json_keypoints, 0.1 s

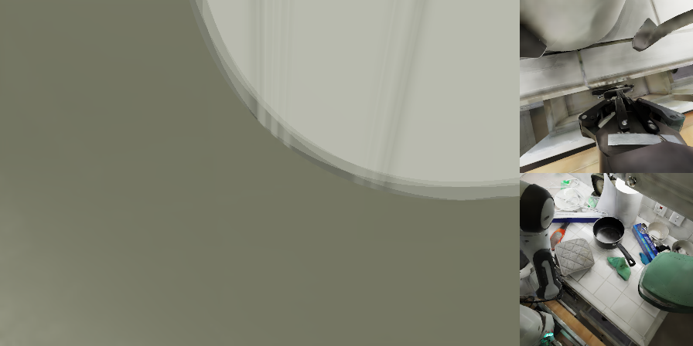R 200 76 -81, 39 -18 -90, -23 -97 10, 0. Camera -1058 1280 964, 31 -78 -54, -93 -37 0
{"arm": {"points": [152.9, 98.5, 27.2, 202.0, 86.1, -82.0, 197.3, 66.8, -80.1]}}

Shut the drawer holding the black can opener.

{"arm": {"points": [160.7, 106.0, 15.8, 218.8, 98.2, -89.4, 213.1, 79.0, -89.3]}}
